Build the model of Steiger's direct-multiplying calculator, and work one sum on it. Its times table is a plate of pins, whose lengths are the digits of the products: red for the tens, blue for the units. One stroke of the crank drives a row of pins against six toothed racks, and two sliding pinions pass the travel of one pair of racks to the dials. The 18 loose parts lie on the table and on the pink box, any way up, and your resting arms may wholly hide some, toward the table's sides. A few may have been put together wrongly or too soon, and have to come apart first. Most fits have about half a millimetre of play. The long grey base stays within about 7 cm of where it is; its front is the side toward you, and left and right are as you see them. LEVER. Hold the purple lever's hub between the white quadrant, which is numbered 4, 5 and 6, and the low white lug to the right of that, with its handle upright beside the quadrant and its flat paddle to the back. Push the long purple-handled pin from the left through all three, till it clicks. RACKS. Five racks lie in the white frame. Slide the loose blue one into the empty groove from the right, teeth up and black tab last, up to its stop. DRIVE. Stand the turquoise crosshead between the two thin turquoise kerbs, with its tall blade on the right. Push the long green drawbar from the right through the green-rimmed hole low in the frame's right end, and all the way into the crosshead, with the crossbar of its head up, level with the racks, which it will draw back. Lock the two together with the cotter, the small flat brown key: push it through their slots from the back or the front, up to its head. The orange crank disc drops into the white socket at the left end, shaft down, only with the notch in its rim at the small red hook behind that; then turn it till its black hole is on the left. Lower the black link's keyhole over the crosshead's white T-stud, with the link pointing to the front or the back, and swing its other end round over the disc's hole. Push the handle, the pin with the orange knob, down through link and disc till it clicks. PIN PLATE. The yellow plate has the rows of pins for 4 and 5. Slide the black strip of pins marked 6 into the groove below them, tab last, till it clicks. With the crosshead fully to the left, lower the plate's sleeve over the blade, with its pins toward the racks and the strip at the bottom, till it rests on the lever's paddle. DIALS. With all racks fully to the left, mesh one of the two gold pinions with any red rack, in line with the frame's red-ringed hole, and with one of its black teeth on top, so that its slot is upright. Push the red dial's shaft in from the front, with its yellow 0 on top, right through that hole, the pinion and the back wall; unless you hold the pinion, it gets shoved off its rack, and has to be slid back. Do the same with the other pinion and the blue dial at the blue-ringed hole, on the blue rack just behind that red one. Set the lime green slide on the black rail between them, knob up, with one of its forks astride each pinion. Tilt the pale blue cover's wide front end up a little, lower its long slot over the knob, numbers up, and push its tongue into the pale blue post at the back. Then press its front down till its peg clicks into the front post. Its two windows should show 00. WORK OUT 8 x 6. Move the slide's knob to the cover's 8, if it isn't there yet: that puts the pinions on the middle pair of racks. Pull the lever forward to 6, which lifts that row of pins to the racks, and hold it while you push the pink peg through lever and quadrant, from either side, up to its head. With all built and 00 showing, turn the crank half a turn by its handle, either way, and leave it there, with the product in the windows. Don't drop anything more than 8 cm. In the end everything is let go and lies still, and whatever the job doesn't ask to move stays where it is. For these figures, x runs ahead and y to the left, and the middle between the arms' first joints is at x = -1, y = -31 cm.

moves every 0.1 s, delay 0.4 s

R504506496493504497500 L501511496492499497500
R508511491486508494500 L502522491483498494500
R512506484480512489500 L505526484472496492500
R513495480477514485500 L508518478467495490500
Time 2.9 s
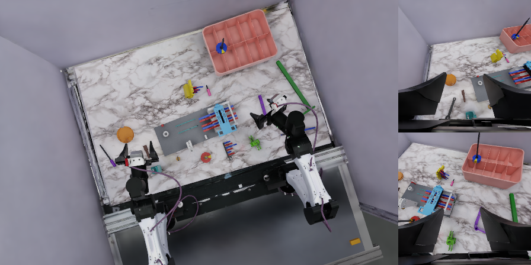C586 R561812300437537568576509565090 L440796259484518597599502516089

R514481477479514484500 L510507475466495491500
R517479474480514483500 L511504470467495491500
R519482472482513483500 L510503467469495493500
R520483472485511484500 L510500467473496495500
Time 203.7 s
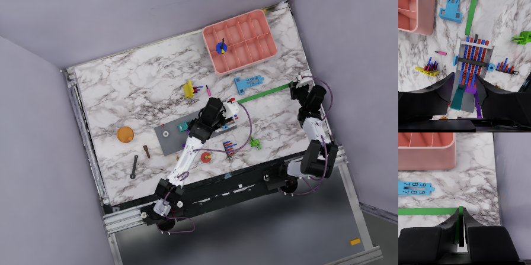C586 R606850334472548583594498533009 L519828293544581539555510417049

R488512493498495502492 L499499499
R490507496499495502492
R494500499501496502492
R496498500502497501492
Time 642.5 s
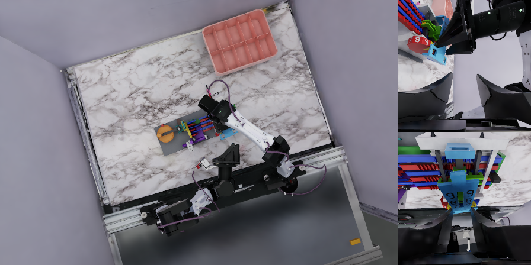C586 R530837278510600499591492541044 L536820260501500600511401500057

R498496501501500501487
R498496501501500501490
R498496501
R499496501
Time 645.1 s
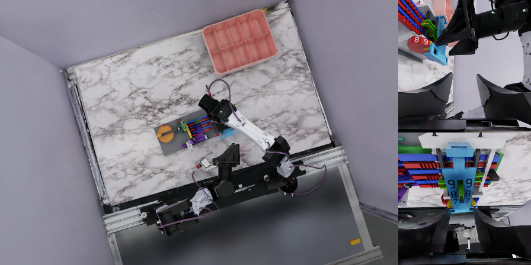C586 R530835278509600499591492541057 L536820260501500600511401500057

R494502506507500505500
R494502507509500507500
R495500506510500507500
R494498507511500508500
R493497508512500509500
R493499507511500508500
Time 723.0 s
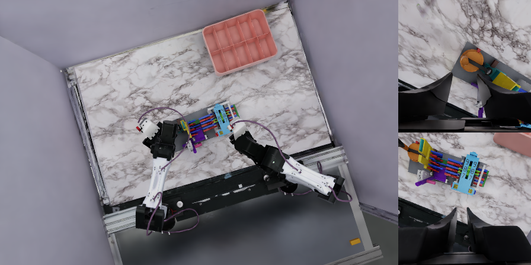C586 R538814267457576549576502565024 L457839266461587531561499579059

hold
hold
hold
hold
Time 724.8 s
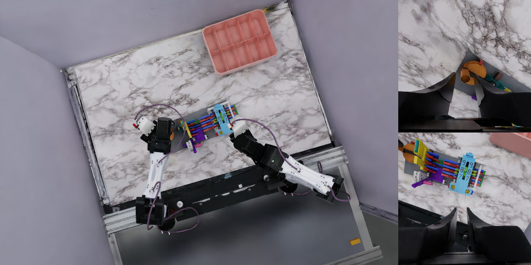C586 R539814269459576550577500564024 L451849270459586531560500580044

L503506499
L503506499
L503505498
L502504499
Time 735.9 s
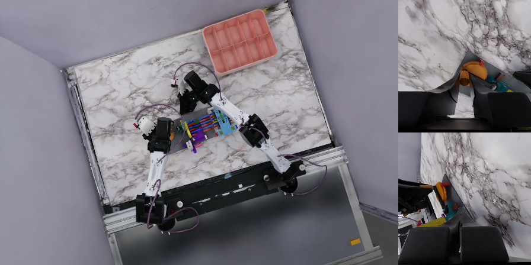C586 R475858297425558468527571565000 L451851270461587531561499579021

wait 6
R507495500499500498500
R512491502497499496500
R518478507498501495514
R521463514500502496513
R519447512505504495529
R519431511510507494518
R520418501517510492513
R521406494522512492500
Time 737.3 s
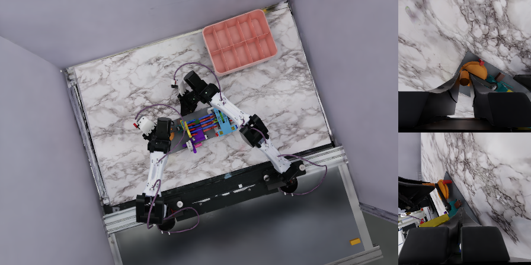C586 R477855295427559466529572563007 L451851270461587531561499579021

R531410482525514489500
R539426472526516486500
R554454466524518483500
R562471468524520482500
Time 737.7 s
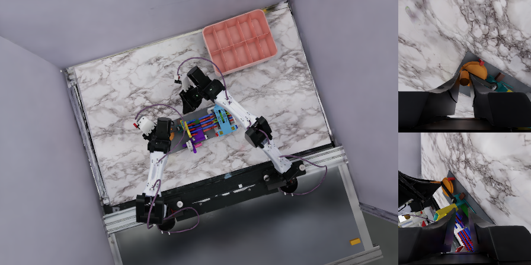C586 R483837299429567478539563567030 L451851270461587531561499579021

R567484474523520484500
R565486481524519487500
R561490487523517490500
R558493490522516492500
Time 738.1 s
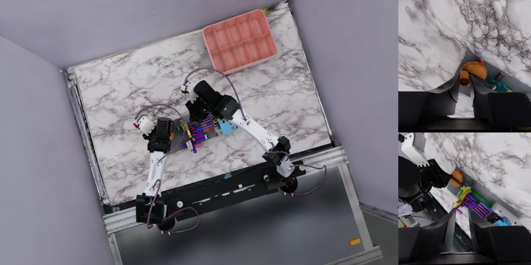C586 R497816284437578502553541574030 L451851270461587531561499579021

R551497494520515494500
R547499497519514495500
R540499500517512497500
R536498501515511498500
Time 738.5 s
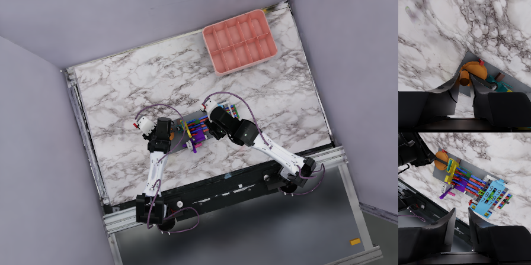C586 R517813274449583524566520573030 L451851270461587531561499579021

R529498503513510499500
R524497503512509499500
R517498504509507500500
R512499504507505500500
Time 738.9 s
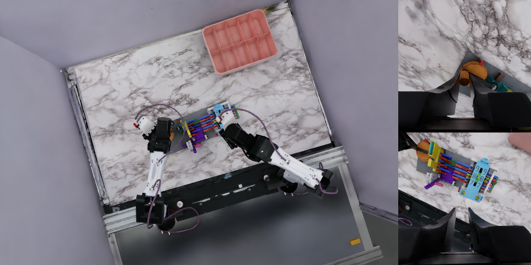C586 R532814269456581538572507569030 L451851270461587531561499579021

R507499506506505500500
R503499507505504500500
R500499507505504500500
R500499508504503500500
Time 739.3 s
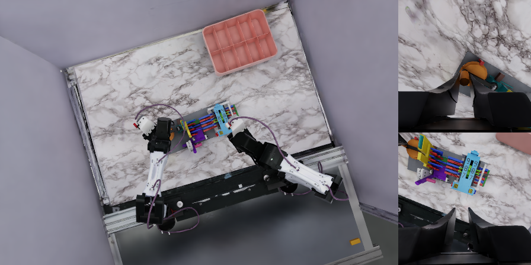C586 R538814267458578545575502566030 L451851270461587531561499579021

R500499507504503500500
R500499508504503501500
R500499507503503501500
R500499505502502501500
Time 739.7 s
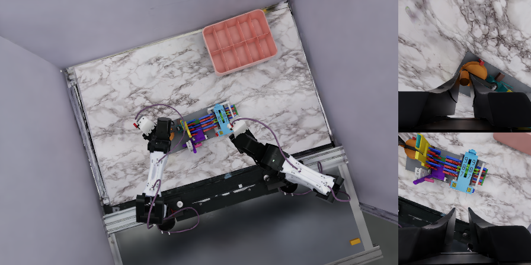C586 R539814267458578546575501566030 L451851270461587531561499579021

R500497503
R500498502
hold
hold
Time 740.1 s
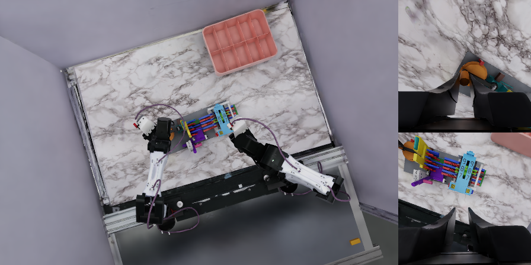C586 R539814269459577549577500564030 L451851270461587531561499579021

hold
L499501503499500500507
L499501506
L499501510
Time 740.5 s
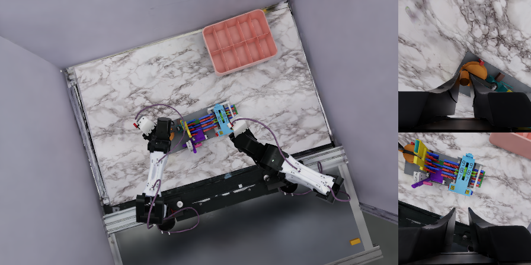C586 R539814269459576550577500564030 L451851270461587531561499579021

L499503511
L502503511
L504503510
L506503509
L507503509
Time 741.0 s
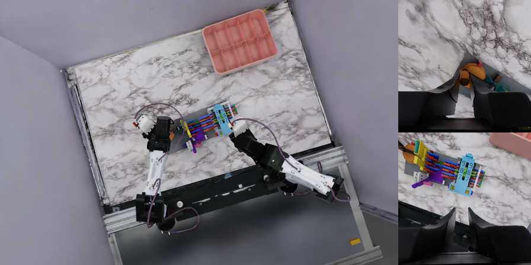C586 R539813269459576550577500564030 L451850273460586532561499580021

L508503509
L509503509
L511502509
L513502508
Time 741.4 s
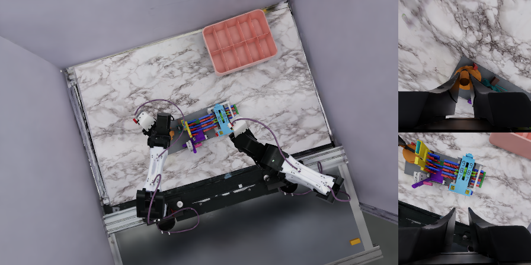C586 R539813269459576550577500564030 L451850275461586531561499580021

L514502506
L515502505
L516502503
L517503501
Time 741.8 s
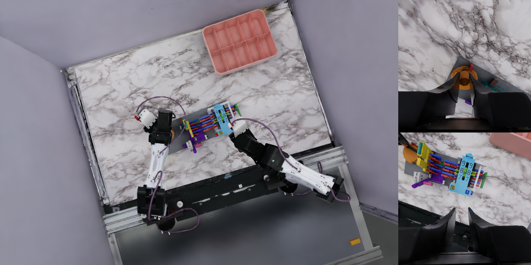C586 R539813269459576550577500564030 L453850278461587531561500579021

L518503499
L519503498
L519503495
L520504493
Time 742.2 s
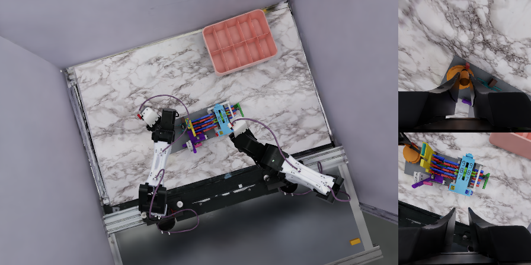C586 R539813269459576550577500564030 L455850279460586531561500579021

L521504491
L523504489498501497500
L521505488498501497500
L517505487497501497500
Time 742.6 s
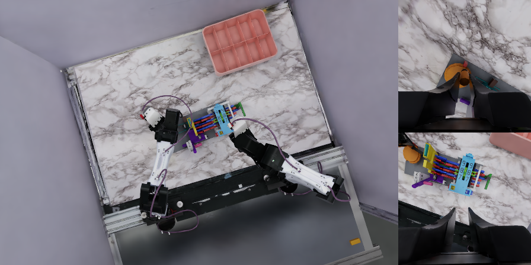C586 R538813269459576550577500564030 L457850280457585531560500580021

L513504488497501497500
L512505488497501497500
L511505489497501497500
L512505488497501497500
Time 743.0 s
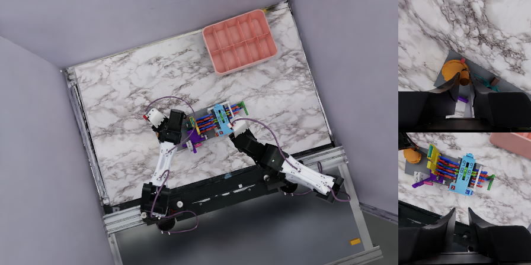C586 R538814269458576550577500564030 L461850279458585532560500580021

L512505489497501497500
L512505489497501497500
L510504489497501497500
L507503491498501497500
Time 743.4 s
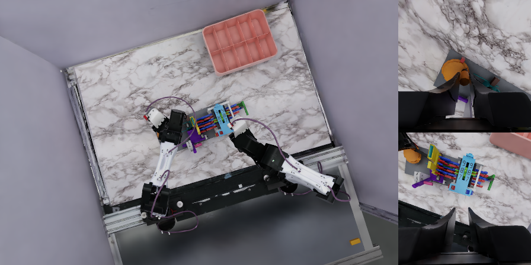C586 R538814269458576550577500564030 L461850279457585532560500580021

L503502494
L501501496
hold
hold
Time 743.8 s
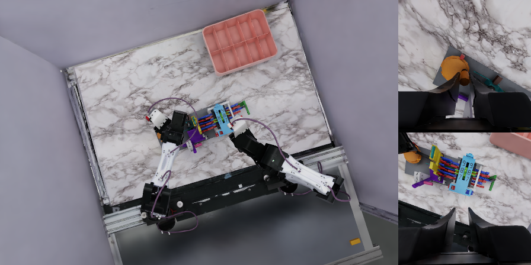C586 R538814269458576550577500564030 L463851278458585531561501579021

hold
hold
L499501499
L500501498
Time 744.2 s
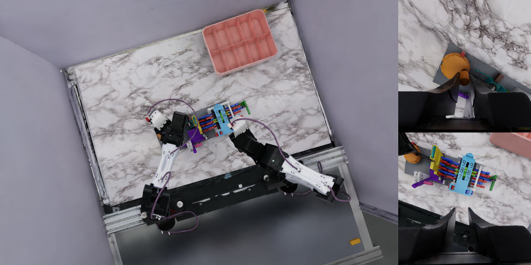C586 R539814269459576550577500564030 L464851276460586531561500579021

L500501497
L501501497
L501501498
hold
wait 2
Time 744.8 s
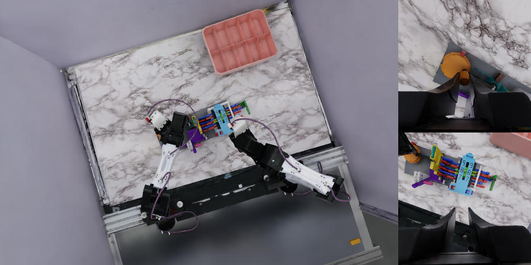C586 R539814269459576550577500564030 L464851276461587531561500579021

L499500500500500500523
L498500500500500500523
L497500501500499500518
L494498502
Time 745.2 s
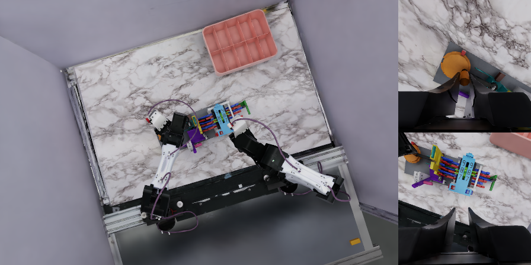C586 R539814269459576550577500564030 L464851276461587531561500579021

L496494501
L498490499
L501482496
L503473494
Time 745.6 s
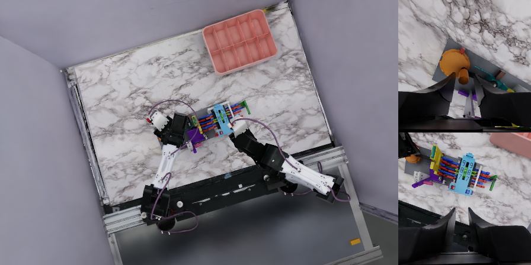C586 R539814269459576550577500564030 L466851275463588530562499579043

L504464493502499503500
L505458495502499503500
L503461496502499503500
L499468497502498503500
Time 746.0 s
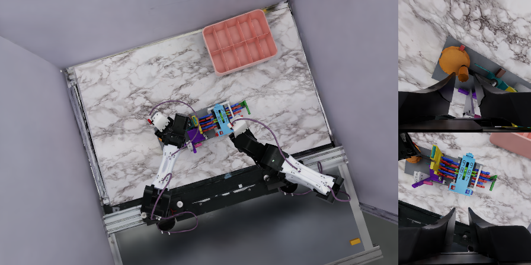C586 R539814269459576550577500564030 L468850273463588529562500579043

L494479498501498504500
L491486499500498504500
L491488503501498504500
L492488505502498504500
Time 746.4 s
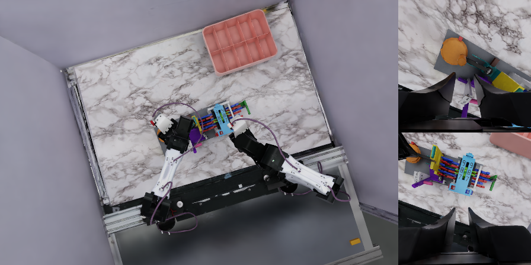C586 R539814269459576550577500564030 L472841271465588531563497578043

L492488507503498504500
L493488507503499504500
L493490507503499504500
L493495504502499503500
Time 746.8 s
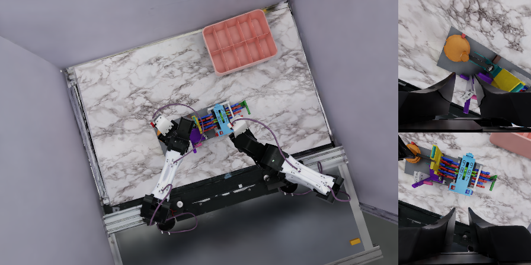C586 R539814269459576550577500564030 L472841269464589529562500578043

L494498501
L495500500
L497500500
hold
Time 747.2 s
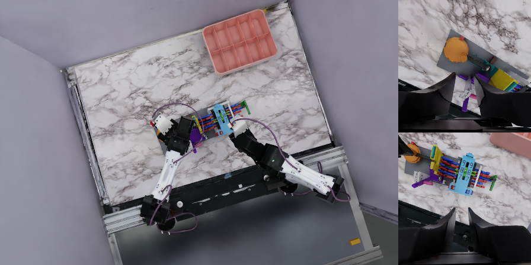C586 R539814269459576550577500564030 L471838271462587531562498579043

hold
hold
L506503503497498494500
L512506505494495488500
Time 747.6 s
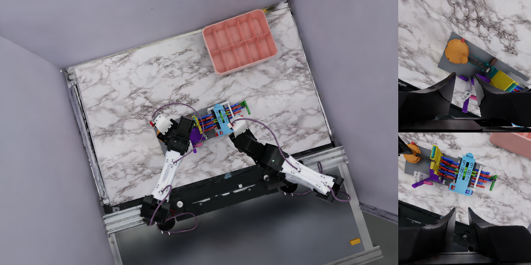C586 R539814269459576550577500564030 L471838271461587531561499579043

L522509517490491478477
L529517526486487470477
L532525533482483464462
L534527533480481461478
L532524534480479458488
L531520536481477456500
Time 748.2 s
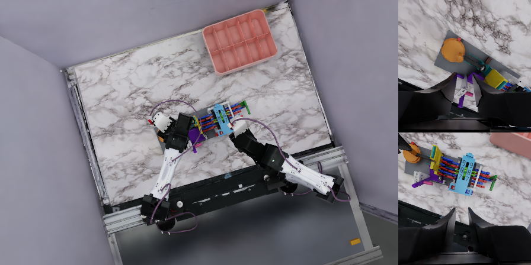C586 R539814269459576550577500564030 L473835275468590529558494581029

L526518536482477457500
L521518536483478458500
L516522532487480462500
L512526528490483466500
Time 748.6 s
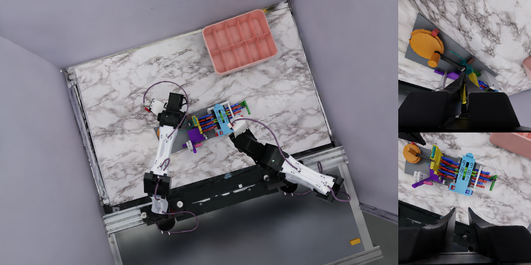C586 R539814269459576550577500564030 L478841290496599514539488591000

L514531510492488476500
L516534500497493484500
L519532489498497489500
L518527483497498491500
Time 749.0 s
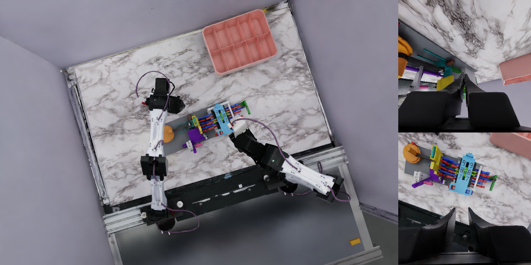C586 R539814269459576550577500564030 L479848304529596507512489599000

L519508490500499492500
L520496495502500493500
L518491498503500493500
L516492497501500493500
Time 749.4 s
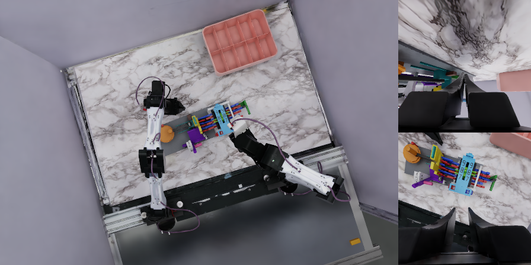C586 R539814269459576550577500564030 L479862300535594500505498600000

L513494497500500493500
L512494497500499493500
L512494497500499493500
L512494497499499493500
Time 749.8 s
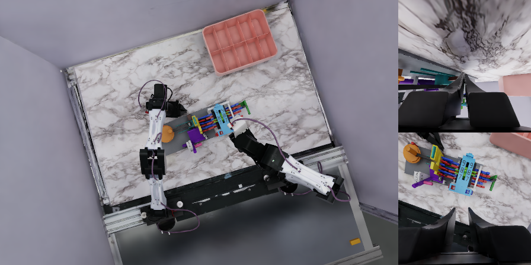C586 R539814269459576550577500564030 L481862299536593502505496600000

L511494498499500494500
L509495499500500496500
L506496499
L502498499
